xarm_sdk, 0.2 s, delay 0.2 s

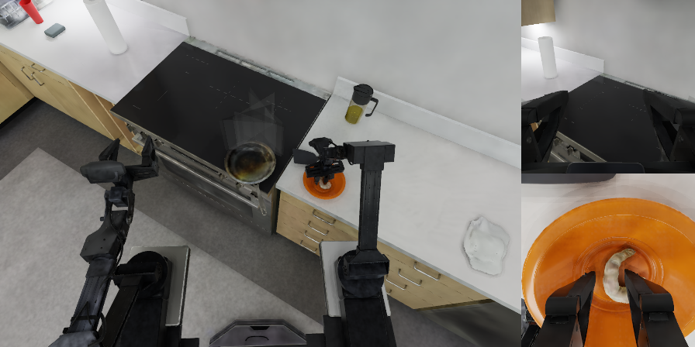R 405 -267 197, 2 0 -100, 17 -99 0, 29. L 300 307 650, 100 5 1, 5 -100 3, 78. Camera -134 -35 1269, 47 1 -88, 0 -100 -2
right.set_servo_cartesian([405.5, -267.1, 196.7, 180.0, -1.4, 9.8])
right.set_gripper_position(320)
left.set_servo_cartesian([299.7, 307.2, 649.8, 69.1, -88.0, 113.8])
left.set_gripper_position(850)

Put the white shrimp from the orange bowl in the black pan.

right.set_servo_cartesian([405.9, -267.4, 196.9, 180.0, -1.5, 9.7])
right.set_gripper_position(265)
left.set_servo_cartesian([299.7, 307.4, 649.7, 66.8, -88.1, 116.1])
